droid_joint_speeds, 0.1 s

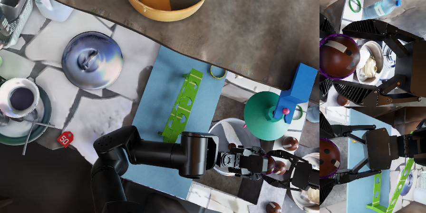R joints 6 -55 -9 -139 -19 38 78, 315 -164 426, 1 76 -64, 100 1 3, 67. L joints -36 24 -54 -132 42 65 -5, 316 -169 384, 18 -84 -52, -98 -20 -2, 60. Camera 217 299 1380, 16 -7 -98, 33 -94 12

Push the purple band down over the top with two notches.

[0.13, 0.14, -0.08, 0.16, -0.04, -0.28, 0.05, 0.73, 0.00, 0.00, 0.00, 0.00, 0.00, 0.00, 0.00, 0.80]
